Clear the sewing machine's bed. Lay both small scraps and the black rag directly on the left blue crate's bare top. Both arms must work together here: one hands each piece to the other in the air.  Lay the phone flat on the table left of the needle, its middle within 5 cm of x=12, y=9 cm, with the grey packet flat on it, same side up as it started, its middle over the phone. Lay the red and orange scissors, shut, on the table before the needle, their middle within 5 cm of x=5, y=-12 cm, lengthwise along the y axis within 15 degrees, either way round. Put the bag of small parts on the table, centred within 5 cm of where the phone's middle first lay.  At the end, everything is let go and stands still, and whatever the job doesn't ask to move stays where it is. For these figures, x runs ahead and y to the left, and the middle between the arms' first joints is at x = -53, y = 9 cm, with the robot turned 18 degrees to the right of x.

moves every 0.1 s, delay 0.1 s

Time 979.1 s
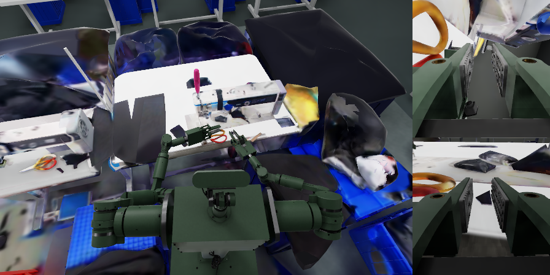C557 R537793454460518590591501540020e638766341 L517779453590511543498404529020e433767340

R500501500500500500495
R500501500500500500495
R500501500500500500495
R501501500500500500495
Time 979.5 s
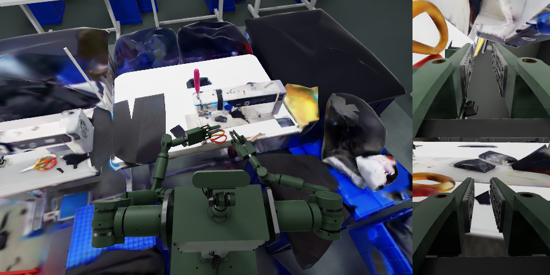C557 R537793454460518590591501540017e638766341 L517779453590511543498404529020e433767340

R501501500500500500495
R500501500500500500508
hold
hold
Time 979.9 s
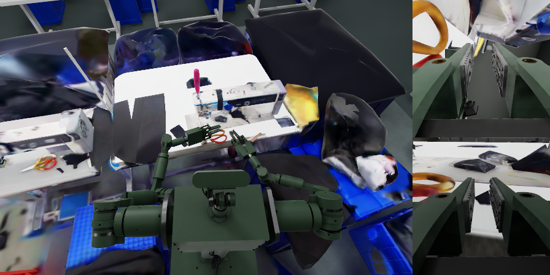C557 R537793454460518590591501540016e638766341 L517779453590511543498404529020e433767340

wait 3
R500500500
R500498500
R500498499
R500497499
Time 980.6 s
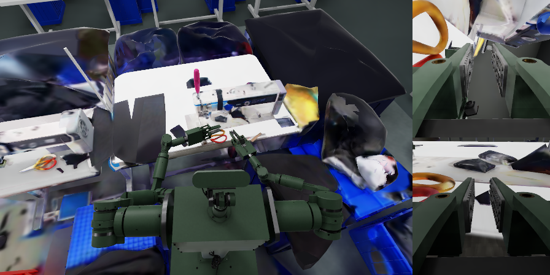C557 R538793454460518590592501540016e638766341 L517779453590511543498404529020e433767340

R500498500
hold
hold
hold
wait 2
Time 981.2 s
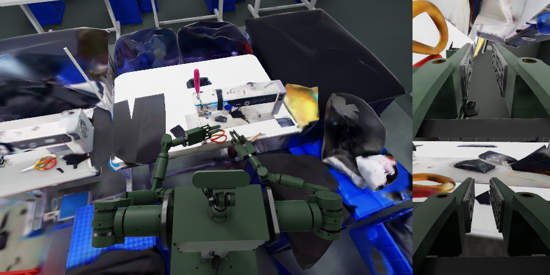C557 R538793454460518590591501540016e639766341 L517779453590511543498404529020e433767340

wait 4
R500497500 L503499501502500500500
R500495500 L506499501503500501500
R500491500 L509500501503501502500
R500488500 L511500502504501502500e494500505
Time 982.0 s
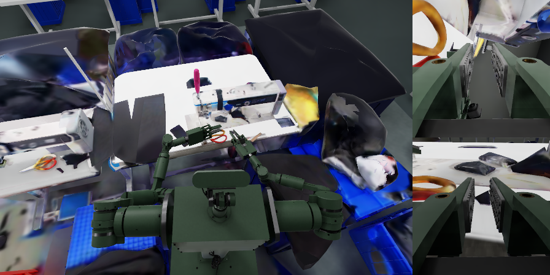C557 R538791454460518590591501540016e639765341 L518779453590511543499403526020e433767341

R500488500 L511499503505500502500e493501504
R501488501 L510501502505500502500
R501488501 L511500502504500502500
R500488500 L511499502504500502500
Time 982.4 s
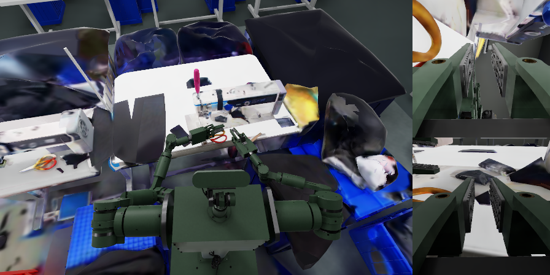C557 R538786454460518590591501540016e640764342 L523779454589511543502402520020e432767342

R500487500 L509499502504500501500
R500487500 L508499502503500501500e493500504
R500488500 L504499500e491502504
R500488500
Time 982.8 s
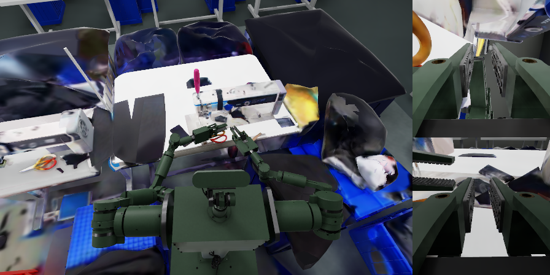C557 R538781454460518590591501540016e641763344 L527779455589510544504401515020e432766343

R500490500
R500493500
R500497500
Le495501502
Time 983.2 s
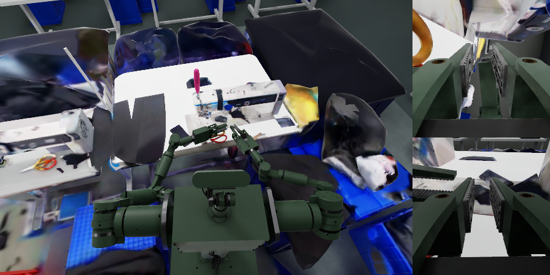C557 R538777454460518590591501540016e641761345 L527779455589511544505401515020e431766344

Le495501502
hold
hold
hold
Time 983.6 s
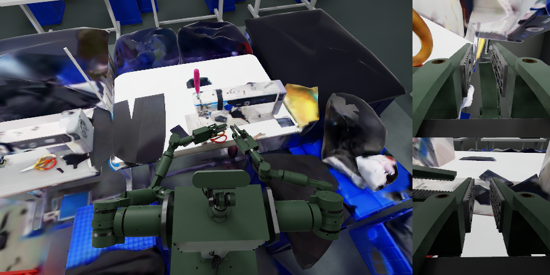C557 R538777454460518590591501540016e641761345 L527779455589511544504401515020e430766344

hold
hold
hold
hold
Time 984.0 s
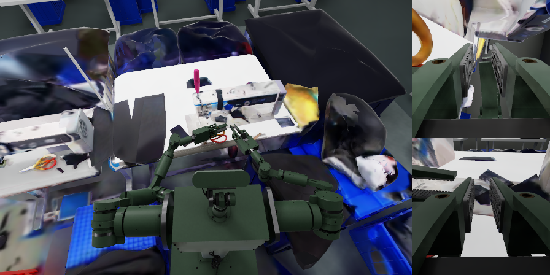C557 R538777454460518590591500540016e641761345 L527779455589511544504401515020e430766344

L504501502499501499500
L509502503497502499500
L511500504497502499500
L513501504496502498500
L513501504
